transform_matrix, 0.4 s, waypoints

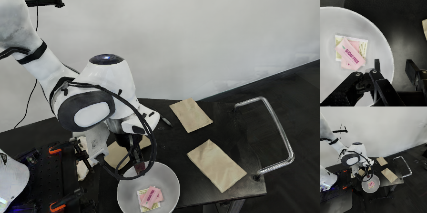R 391 -116 60, 0 -15 -99, 0 99 -15, 44. Camera 361 -481 632, 22 69 -69, 93 -37 -7
matrix: -1.000 -0.003 0.000 0.391 -0.003 0.989 -0.145 -0.116 0.000 -0.145 -0.989 0.060; gripper: 0.044

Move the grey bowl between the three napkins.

matrix: -1.000 -0.001 0.000 0.393 -0.001 0.990 -0.143 -0.116 0.000 -0.143 -0.990 0.059; gripper: 0.043
